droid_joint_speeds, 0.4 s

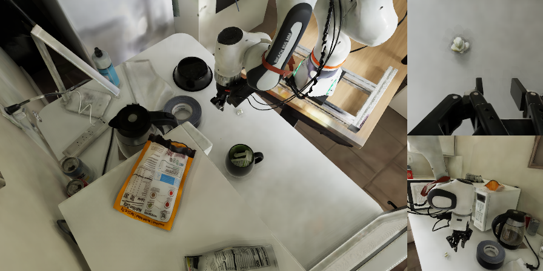R joints -8 8 -22 -158 14 164 53, 317 -205 65, -3 3 -100, 99 -12 -3, 40. Camera 812 92 922, -35 -29 -89, -64 77 0

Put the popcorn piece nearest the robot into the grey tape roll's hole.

[0.03, -0.08, 0.01, -0.21, -0.03, 0.15, 0.09, 0.54]
